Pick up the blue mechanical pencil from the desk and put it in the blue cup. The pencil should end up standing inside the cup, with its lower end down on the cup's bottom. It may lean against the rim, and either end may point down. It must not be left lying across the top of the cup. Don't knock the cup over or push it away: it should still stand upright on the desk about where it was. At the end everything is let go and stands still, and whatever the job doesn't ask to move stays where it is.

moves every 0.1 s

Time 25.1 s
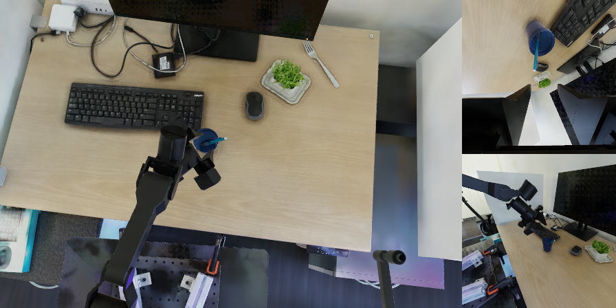C577 R483734312541571556446469578044

hold
hold
hold
hold
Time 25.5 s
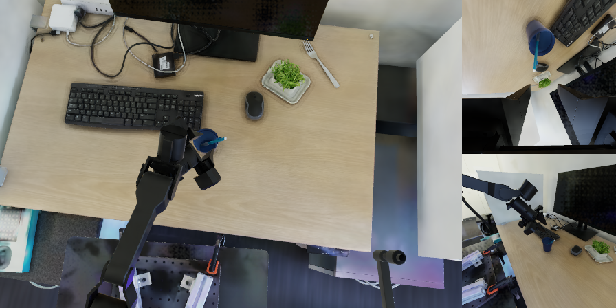C577 R483734312541571556446469578044

done
